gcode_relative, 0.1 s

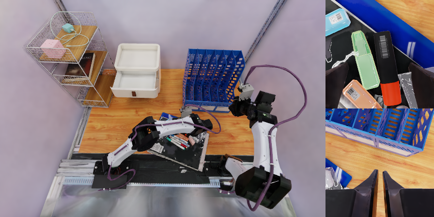R 294 -348 195, 78 21 -58, 26 -97 -1, 8. L 240 -90 38, 62 25 -74, 26 -96 -10, 90. Camera -114 11 860, 51 2 -86, 2 -100 -1

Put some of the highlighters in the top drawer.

T1 G91 G1 X0.0 Y0.0 Z0.0 A0.0 B0.0 C0.0 S7.2
T2 G91 G1 X0.0 Y0.2 Z0.3 A0.0 B0.0 C0.0 S86.0
